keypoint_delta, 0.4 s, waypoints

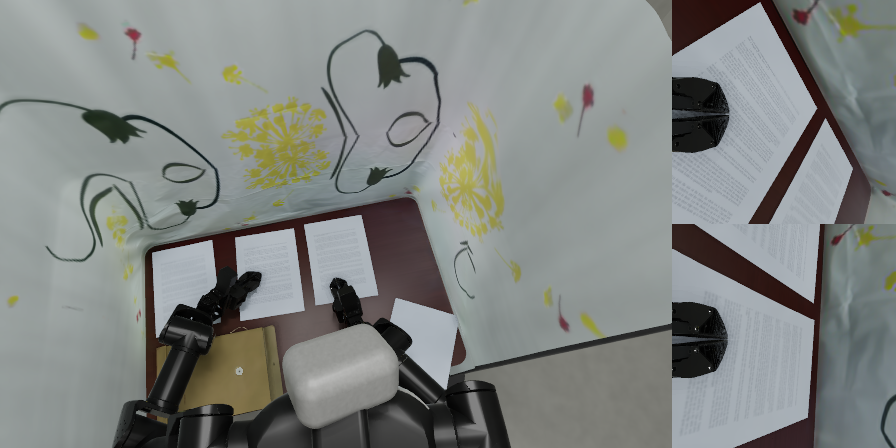R -15 1289 366, -27 55 79, 95 0 33, 0. L -277 1289 386, 46 63 63, 81 0 -59, 0. Camera 1301, -1 91 41, 100 1 0

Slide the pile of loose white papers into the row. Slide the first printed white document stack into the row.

R463505489489501494488502496 L459504492494504502493504501
